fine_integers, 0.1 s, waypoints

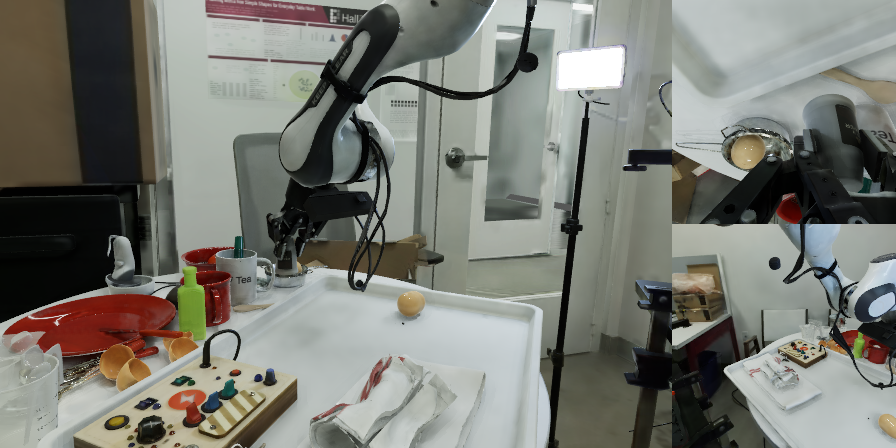R 772 -266 112, 40 -19 -90, 45 90 1, 39. Camera 351 487 328, 38 -90 -18, -92 -39 1
77185,-26620,11184,6194,26186,-1301,3901

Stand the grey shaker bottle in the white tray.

68058,-26280,12688,7197,26038,-1663,0
